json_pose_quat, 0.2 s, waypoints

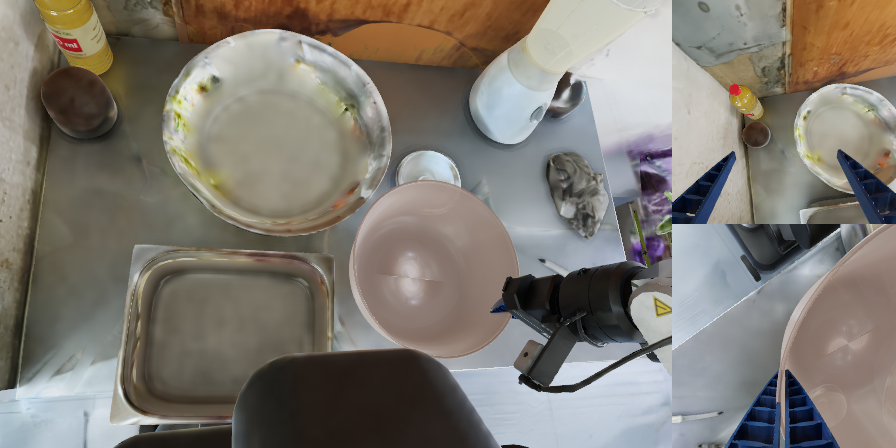R 197 -348 244, 3 15 -99, 53 84 15, 3. L 540 215 510, 58 -9 -81, -16 -99 0, 101. Camera 150 39 880, 27 -21 -94, -5 -98 20
{"right": {"position": [0.197, -0.348, 0.244], "rotation": [0.008, -0.276, -0.958, -0.078], "gripper": 0.003}, "left": {"position": [0.540, 0.215, 0.510], "rotation": [0.023, 0.948, -0.077, 0.308], "gripper": 0.101}}

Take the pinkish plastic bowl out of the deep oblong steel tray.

{"right": {"position": [0.176, -0.402, 0.241], "rotation": [0.010, -0.359, -0.930, -0.076], "gripper": 0.000}}
